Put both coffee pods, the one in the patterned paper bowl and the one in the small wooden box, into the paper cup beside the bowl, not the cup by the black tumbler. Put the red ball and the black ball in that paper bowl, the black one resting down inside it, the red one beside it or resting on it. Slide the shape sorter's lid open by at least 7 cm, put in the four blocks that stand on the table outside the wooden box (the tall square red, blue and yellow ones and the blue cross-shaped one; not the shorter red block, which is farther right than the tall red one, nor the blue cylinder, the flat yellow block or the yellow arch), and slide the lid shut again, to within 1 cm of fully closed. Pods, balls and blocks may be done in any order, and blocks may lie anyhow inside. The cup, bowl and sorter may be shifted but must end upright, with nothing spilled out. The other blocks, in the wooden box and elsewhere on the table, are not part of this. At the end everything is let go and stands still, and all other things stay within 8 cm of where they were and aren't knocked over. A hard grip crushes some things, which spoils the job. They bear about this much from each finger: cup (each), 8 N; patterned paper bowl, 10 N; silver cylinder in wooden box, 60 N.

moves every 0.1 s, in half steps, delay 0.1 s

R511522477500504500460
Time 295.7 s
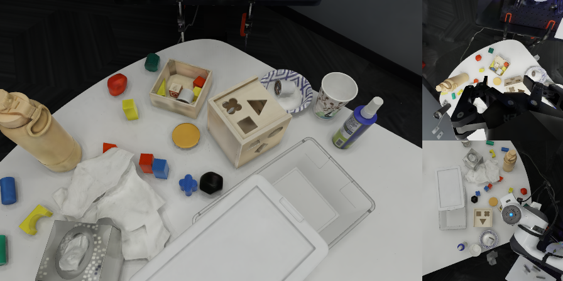C563 R493575384479597510596518523088e511465487

R522546454499506499460
R544582417497520497460
R561612389497534494460
R573626370496554490460
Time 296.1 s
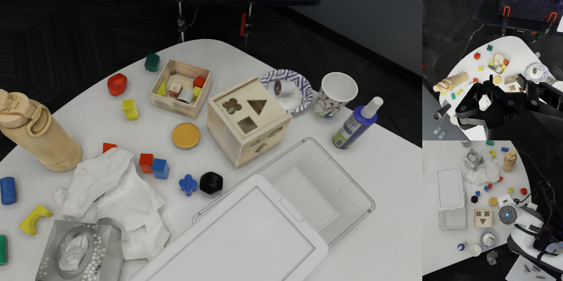C563 R496582379480598509597518518060e511465480

R576634362496570487460
R572634360493582487460
R570630362491590486465
R572628363487596487476
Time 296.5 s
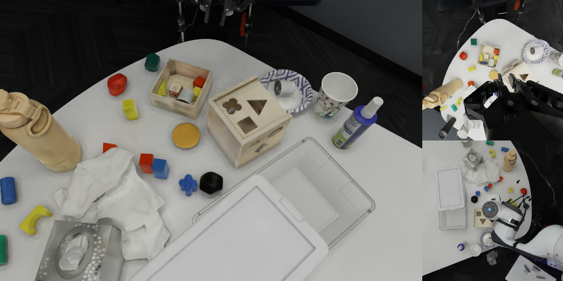C563 R506600362489599511598513484020e511469455

R570626365486598489486
R570626368486594492500
R569628369486590495500
R559620385489578497500
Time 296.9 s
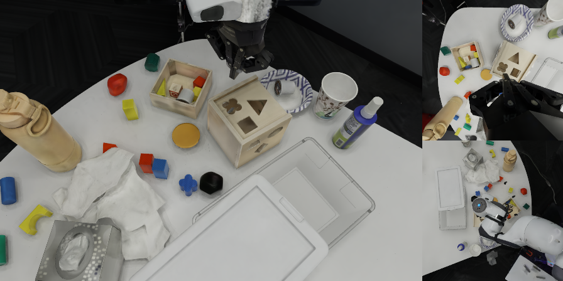C563 R516619345498600506580505440000e512480434

R551612399489566500500
R537592425492544500500
R525574446494528500500
R511544474497516500500
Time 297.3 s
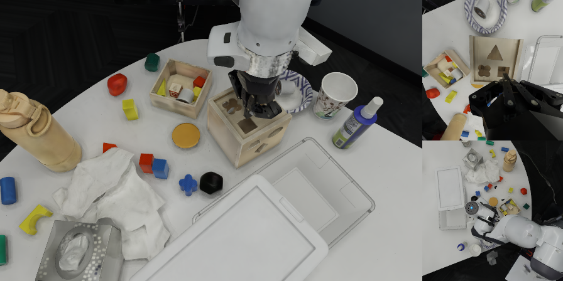C563 R524635333500600501559501419000e516491421

R500522494497510500500
R496504499497506500500
R499496499
R500496500
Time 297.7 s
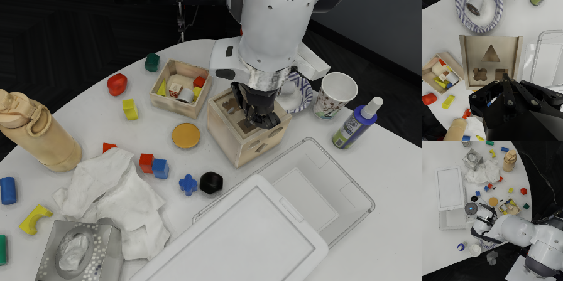C563 R524640332500600501556501417000e517495417

R501496501
R501496501
R501496501
R500496503
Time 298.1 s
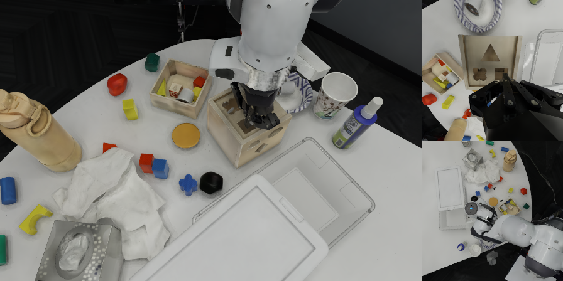C563 R524640332500600500555500416000e517495417

R500496503
R500496503
R500496503
R500496503
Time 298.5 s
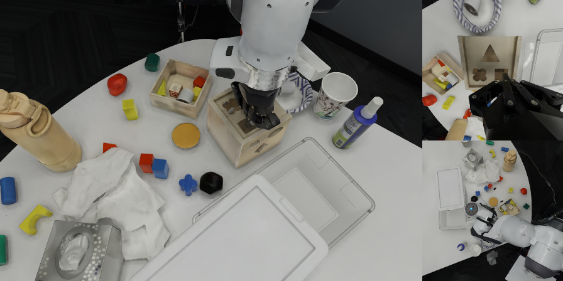C563 R524640332500600500554500416000e517495418

R500496503
hold
hold
hold
hold
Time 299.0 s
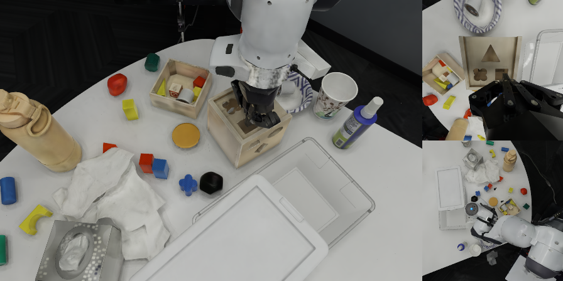C563 R524640332500600500554500416000e517495418

hold
R501534496
R504568493
R504582490
R504586487
R503562489
R501536490
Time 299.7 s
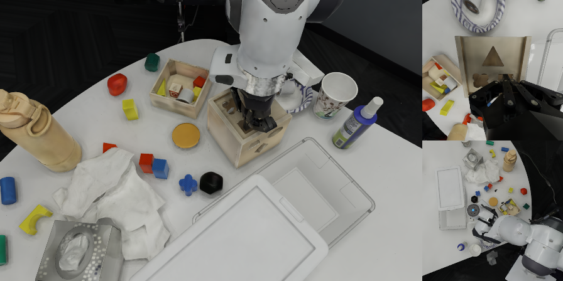C563 R524648334500600500554500416000e518499415

R503518489
R503510486
R519516510
R533522532
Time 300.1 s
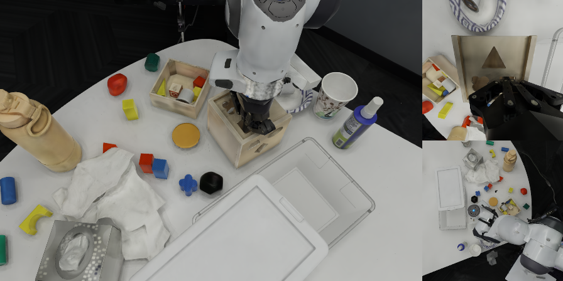C563 R524650334500600500554500416000e518500414

R551522545
R563516550
R561506543
R551502539
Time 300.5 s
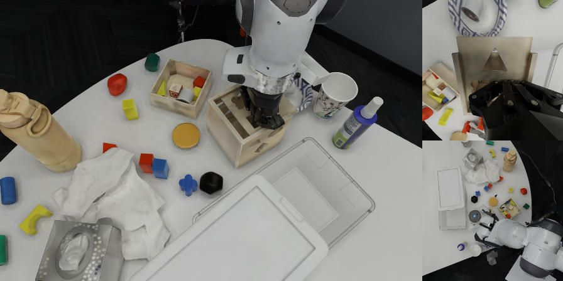C563 R531652339500600499554499416000e521500414

R534496517
R518490496
R503456497
R494424506
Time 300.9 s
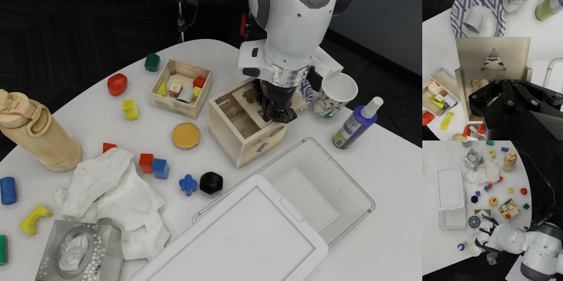C563 R537652342500600499554499416000e524498416

R496438501
R500462497
R473476476506500500500
R441484457506500500500
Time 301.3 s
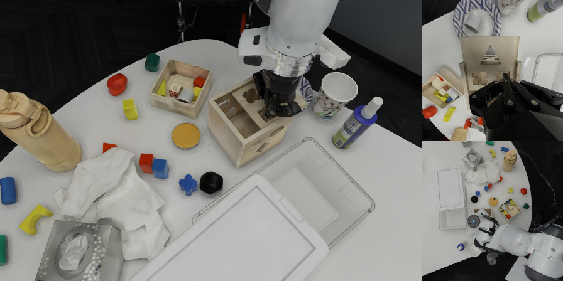C563 R536643340500600498554498416000e523494419

R417498433506500500500
R404512418507498498500
R431554436506496497500
R463594458506496497500
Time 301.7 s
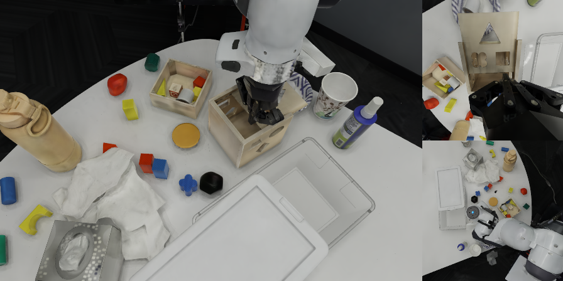C563 R525641333499600498552499415000e519495418

R493586487506494497500
R511562500504494499500
R516532496500494497500
R511512489
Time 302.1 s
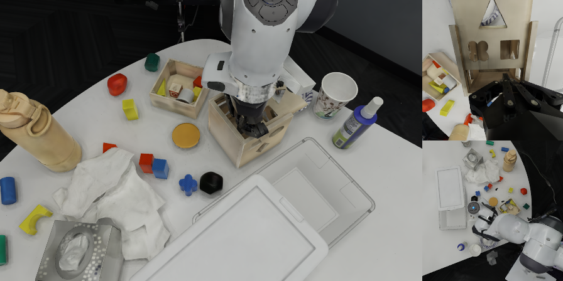C563 R521650333499600501552501415000e518501413

R530514515
R550522546
R570522560
R580512564
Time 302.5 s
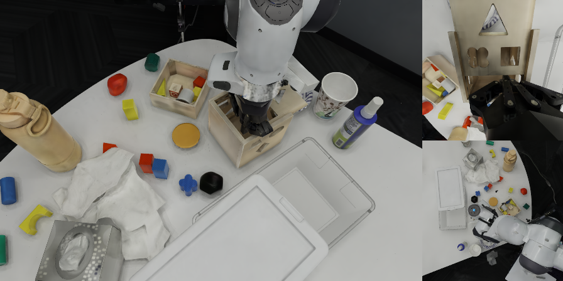C563 R525652335499600500553500415000e519501413

R578500554
R573496549
R550490521
R530484495
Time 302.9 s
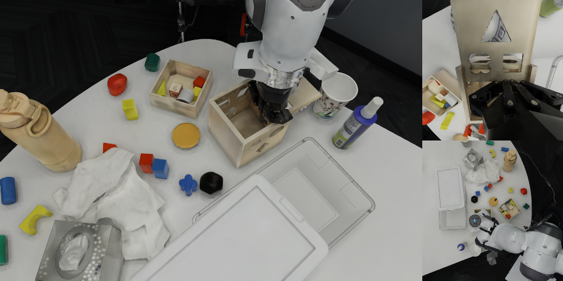C563 R536653343500600500554500416000e524499416

R513486484
R504490487
R503496491
R501500493
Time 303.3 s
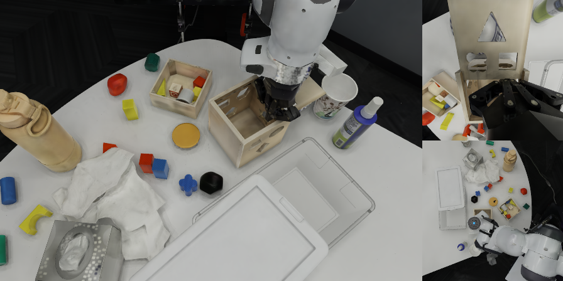C563 R538651342500600498554499416000e525498417

R501502496
R501502496
R501502496
R501502496
R501504496
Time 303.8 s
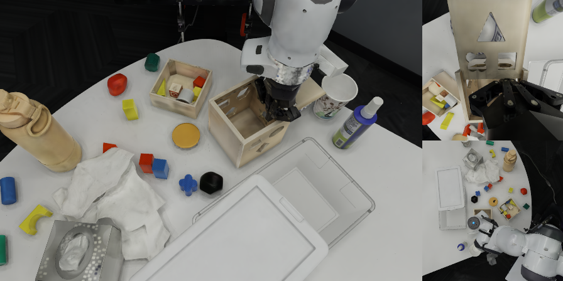C563 R538651342500600499554499416000e525498417

R500504497
R501506499
R501506499
R503506500
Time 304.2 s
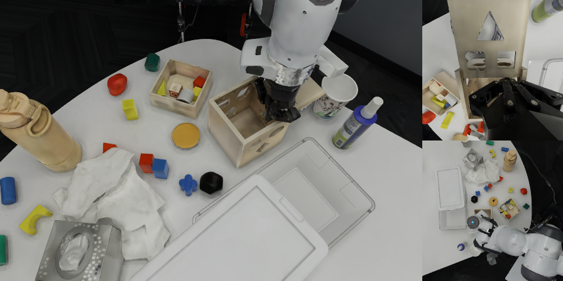C563 R538650341500600500554500416000e525498417

R503506500
R503504500
hold
hold
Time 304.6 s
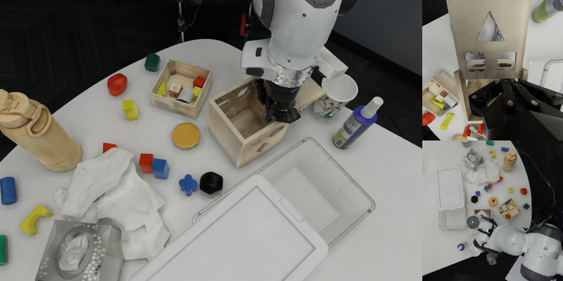C563 R538651342500600500554500416000e525498416

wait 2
R490460504
R480422509
R475386506
R470360507
R430382529501500501500
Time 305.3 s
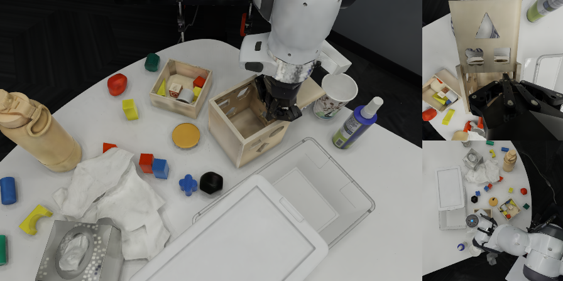C563 R537644339501600499553499415000e523495419

R392414551503500503500
R345456570503506503500
R317482579504510501500
R311496576503516500540
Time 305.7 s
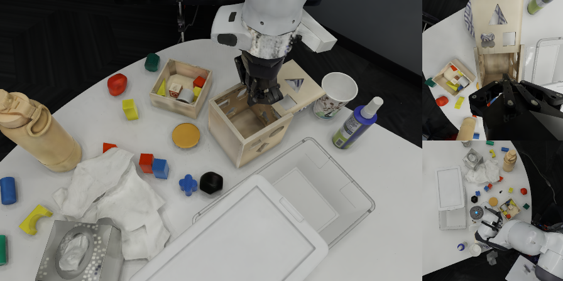C563 R522632342500600500550500413000e517486426

R317500565499520499540
R327506557497522500540
R334512553497522500539
R334518539496524501529
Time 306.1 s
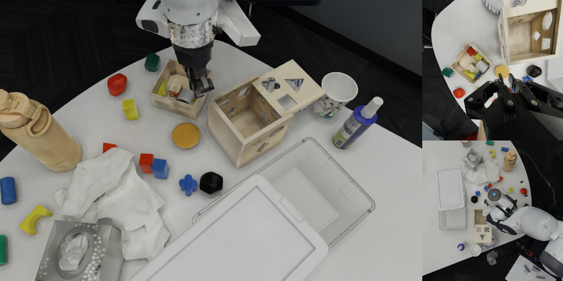C563 R492634350501600502539502408027e507485427

R329526523496524501520
R331546522496522501511
R332566521496520501500
R356586519499518501500
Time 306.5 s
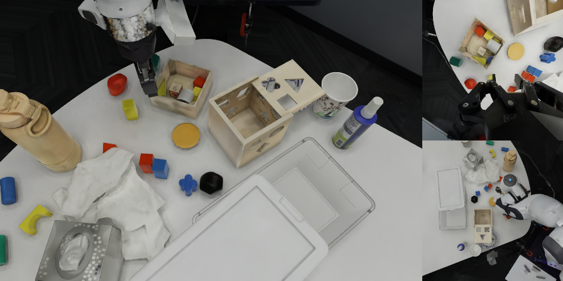C563 R466638356501600501525501403052e497487426

R376602516499514501500
R425598505497508503500
R465592496
R498558493
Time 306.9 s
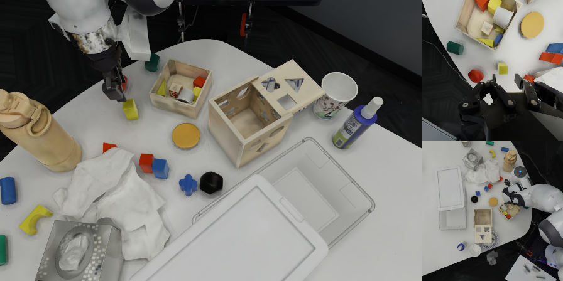C563 R448651360501600502516501401052e488496421

R514524494
R510502496
R501490496
R499490499
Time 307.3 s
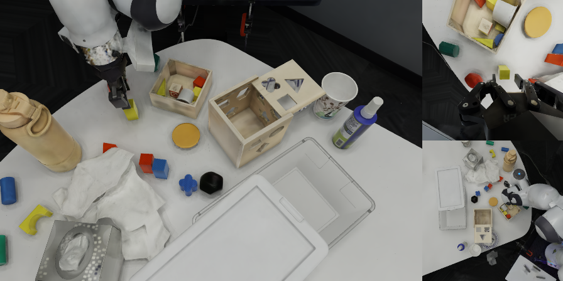C563 R449657360502600501516501401052e486500418

R499490499
R499490499
R499490499
R500490500
R501492504
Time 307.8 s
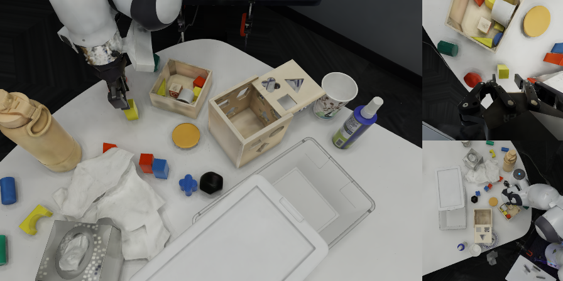C563 R449656359501600500516500401052e486500418

R502492507
R500494508
R500496508
R499498507
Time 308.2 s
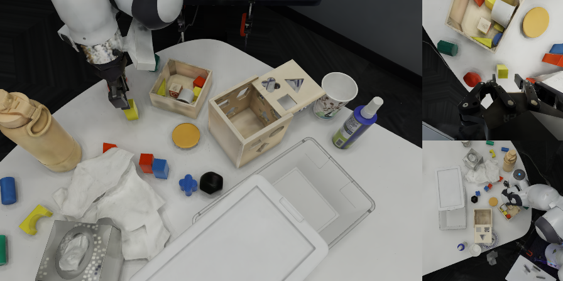C563 R449656359501600500517500401052e487500418

hold
hold
hold
hold
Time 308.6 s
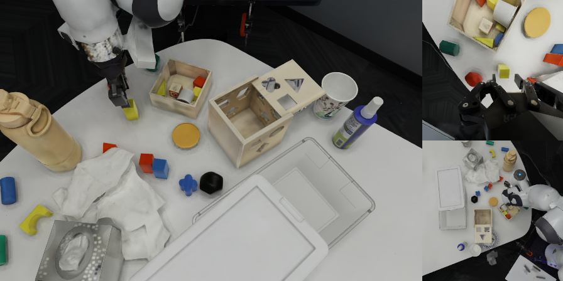C563 R449655360500600500517500401052e487500418

hold
R497530486
R495560473
R495572476
R496578482
R498560490
R503540494
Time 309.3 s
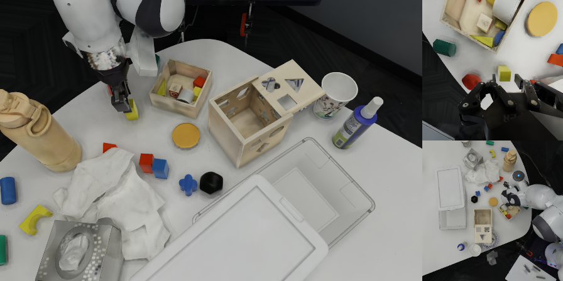C563 R449662360500600501517501401052e486504416

R503524491
R501514487
R501514487
R501514487
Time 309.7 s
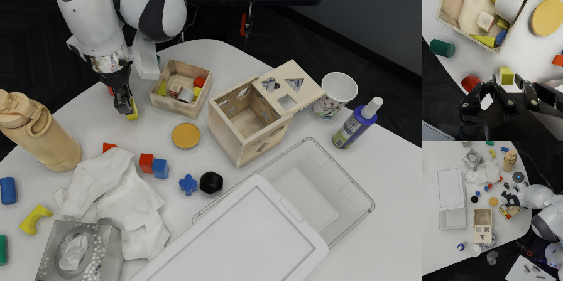C563 R449664361499600501517501401052e486506414

R501514487
R501514487
R500514489500500497460
R498512493500500497460
R496510496501500499460
R497504500501500499462
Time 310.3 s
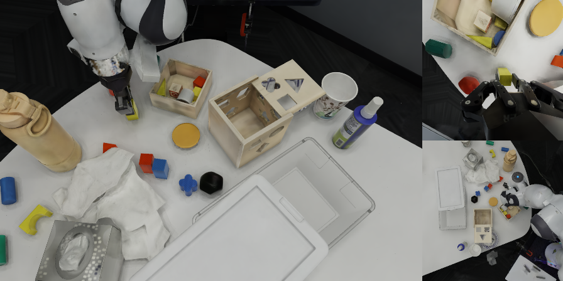C563 R450665359500600500517500401034e486507414

R500500500501500499471
R503502503501500499471
R503500503501500499471
R503500503
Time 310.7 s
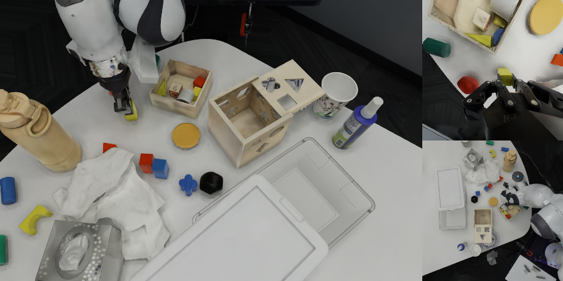C563 R449665359500600500517500401029e485507414

R503500503
R503500503
R503500503
R510466515
R515430528
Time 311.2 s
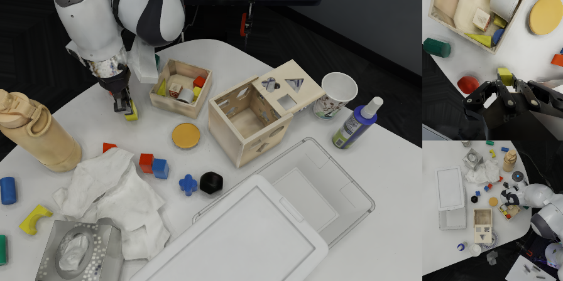C563 R449665359500600500517500401029e485507414

R523376528500498500490
R530326526
R562304519500492503490
R595302514500486503490
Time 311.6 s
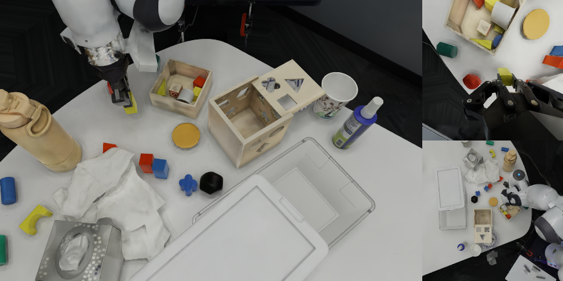C563 R451654359502600500518500402029e488499419

R629328511501484504490
R646354508501482504490
R653384507501482504490
R651402505501480504490
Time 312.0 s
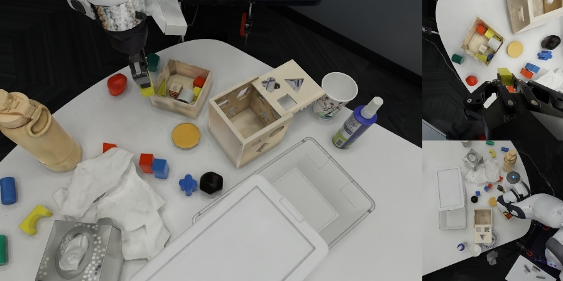C563 R470630355502600500528499404029e499483431

R651418497500480506490
R651426488500480506490
R657440482499480504490
R658450478499480504490
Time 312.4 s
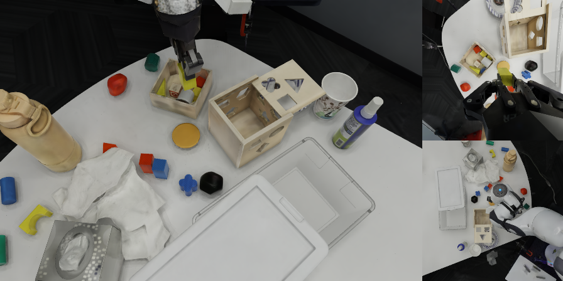C563 R494620352502600501541500409029e508477438

R659472474499482504490
R659490468499484504490
R640522471500486506490
R617550472499490507490
